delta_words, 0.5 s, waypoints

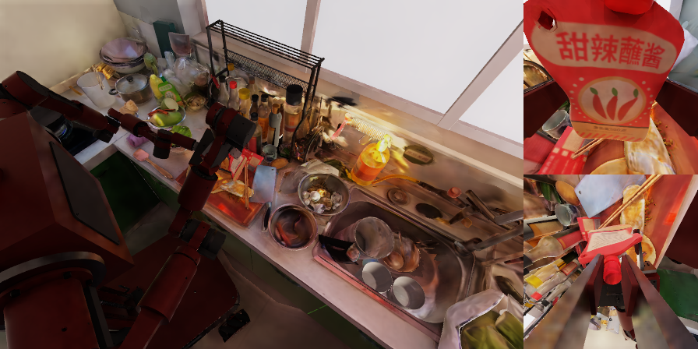R -116 649 522, -4 94 35, -58 26 -77, 17. L -106 728 551, 93 17 -33, -36 23 -90, 92. Camera 910, 0 83 56, 100 0 0

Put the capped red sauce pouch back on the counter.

R right 0 close 17 L right 1 tipaway 0 close 7
